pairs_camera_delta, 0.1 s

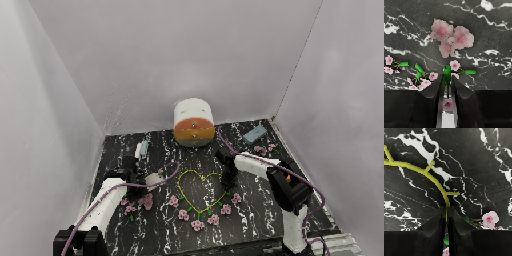R 176 300 922, 8 59 80, 92 27 -29, 5. L -235 301 810, 19 50 85, 40 75 -53, 9. Camera 892, -3 -70 -72

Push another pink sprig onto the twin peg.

R: grip=-5 | L: position x=+71 y=-34 z=+26 rotation rx=-4.5 ry=-0.9 rz=+0.9 grip=-9
